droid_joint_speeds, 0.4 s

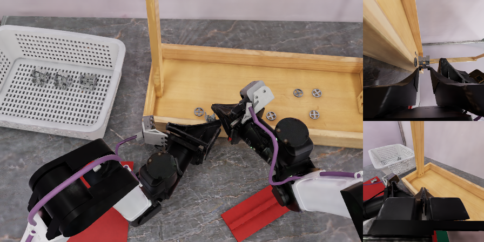R joints 24 101 34 65 -17 -2, 391 -67 135, 74 67 -2, 67 -74 0, 0. L joints -48 130 46 82 -21 -89, 371 -63 78, 89 -45 -3, 2 -3 100, 31. Camera -23 -3 841, 47 2 -88, 3 -100 0

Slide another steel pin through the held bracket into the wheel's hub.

[0.00, 0.03, 0.00, 0.00, 0.00, 0.01, 1.00, 0.00, 0.01, 0.00, 0.01, -0.01, 0.00, 1.00]
